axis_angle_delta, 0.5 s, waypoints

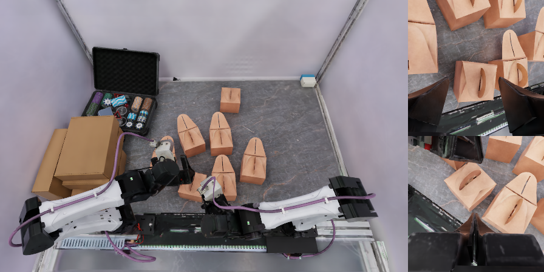R 78 2 140, 74 49 -47, 58 -81 6, 0. L 168 97 142, 68 -34 -65, -9 -92 38, 83. Camera -139 -8 952, 50 3 -87, 2 -100 -2

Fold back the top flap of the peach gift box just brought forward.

right position: 1.2 2.8 -1.4; rotation: 0.68 0.18 0.71 3.8
left position: -0.7 -0.8 0.4; rotation: -0.85 0.50 -0.20 13.2; gripper: 8.4
